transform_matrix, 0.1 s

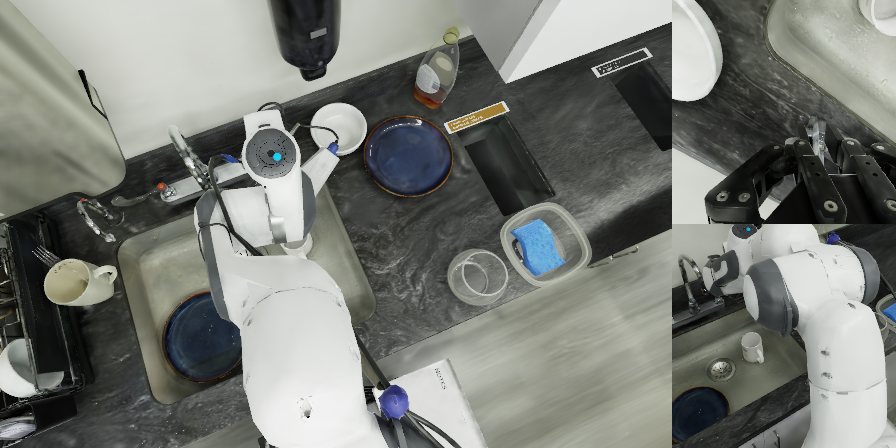R 754 -115 94, 41 1 -91, -54 81 -23, 23. Camera 359 -116 884, 26 -10 -96, -36 -93 0
matrix: -0.735 -0.543 0.407 0.754 -0.591 0.807 0.010 -0.115 -0.334 -0.233 -0.913 0.094; gripper: 0.023

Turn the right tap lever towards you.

matrix: -0.815 -0.453 0.362 0.737 -0.478 0.878 0.024 -0.101 -0.328 -0.154 -0.932 0.098
